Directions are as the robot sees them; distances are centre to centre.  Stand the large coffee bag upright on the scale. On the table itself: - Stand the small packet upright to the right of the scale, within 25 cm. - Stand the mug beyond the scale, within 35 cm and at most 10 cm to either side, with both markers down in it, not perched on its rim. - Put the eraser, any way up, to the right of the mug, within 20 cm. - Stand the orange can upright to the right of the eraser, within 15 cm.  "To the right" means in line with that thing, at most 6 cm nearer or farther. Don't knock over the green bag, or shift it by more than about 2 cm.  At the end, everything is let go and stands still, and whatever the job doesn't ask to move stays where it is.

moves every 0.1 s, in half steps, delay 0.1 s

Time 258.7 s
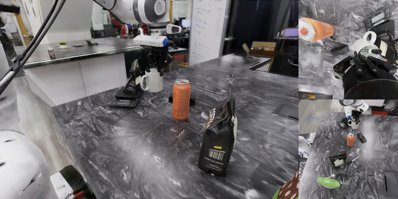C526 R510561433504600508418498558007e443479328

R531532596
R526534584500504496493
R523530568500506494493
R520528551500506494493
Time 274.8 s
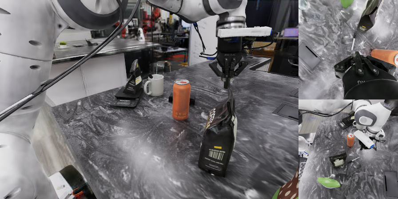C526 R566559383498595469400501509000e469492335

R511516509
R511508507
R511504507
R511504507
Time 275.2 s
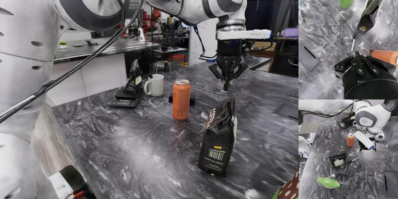C526 R566560382497595468400500509000e470492335

R513494491
R514482475
R517482455498504500518
R514482441496504500518
R508502439490508501531
R500524444486510503522
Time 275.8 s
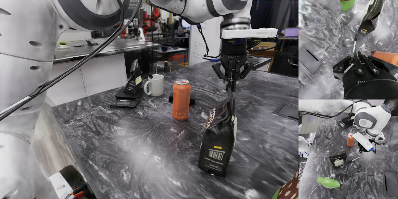C526 R568559378497595468401501512016e470492334

R493552460480516505523
R490568477476520506515
R495556486480516503508
R500554498480516503500
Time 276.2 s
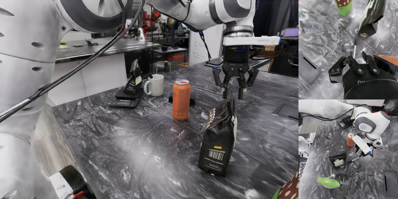C526 R567566372493592462402500518044e472493334

R504544506480516503500
R507536508480516503500
R511526509484512501500
R515522509486510499500
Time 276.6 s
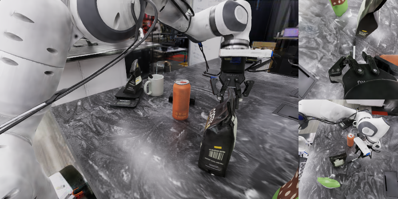C526 R566574373488589456403499524044e475498338

R515516507488508499500
R512512505490508499500
R512510505490508501500
R510510505490508501500
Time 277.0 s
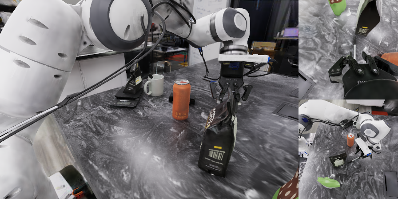C526 R566578374486587453404499527044e478502341

R510512505490508501500
R511514507490506499500
R510508505492506499500
R508502503494504498500
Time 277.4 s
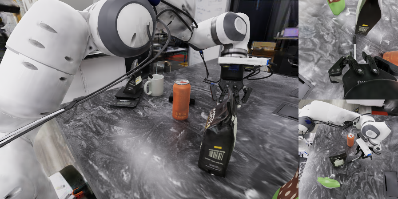C526 R567581374484586451405499530044e480505342

R508496501494504498500
R508492499
R506492500
R506492500
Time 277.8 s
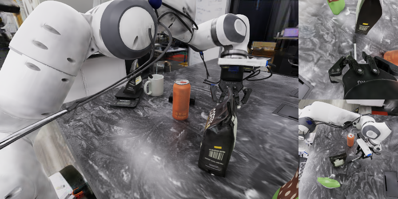C526 R567581375484586451405499530044e480507343

R506496502
R506498502
R504500502
hold
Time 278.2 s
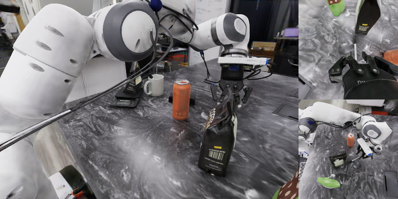C526 R568580375484585449405500531044e481508344

hold
hold
hold
hold
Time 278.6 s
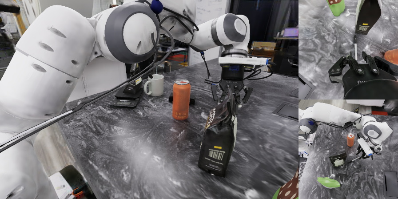C526 R568581375484584449405501532044e481509345

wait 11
R494522494
R489544491500498502500
R489564491
R494574494
R496564498
R500552500
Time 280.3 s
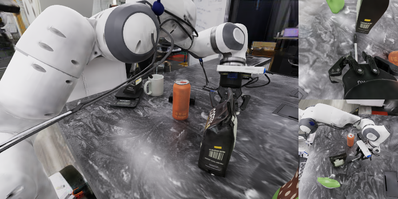C526 R567588373482584448405499531044e481509345

R502532504
R504520506
R504512506504500496460
R504510506504500496460
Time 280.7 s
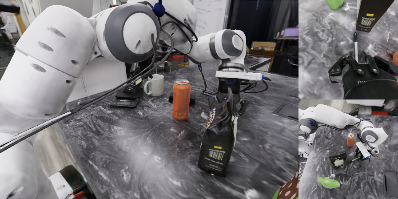C526 R566592373482583448405499531043e481509345

R504510506504500498460
R502508504504500498468
R500504502504500498478
R498504502502502500487
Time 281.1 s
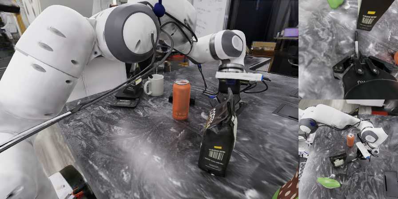C526 R567593373483584448405500530012e481509345

R498504502502502500490
R498504502502500500490
R498504502502500500490
R498504502
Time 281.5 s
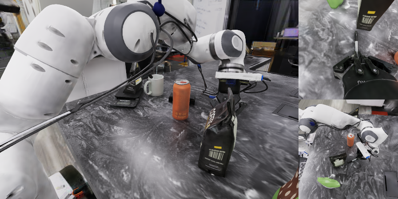C526 R567593373484584449405500531010e481508345

R498504502
R498504502
R498504502
R498492502
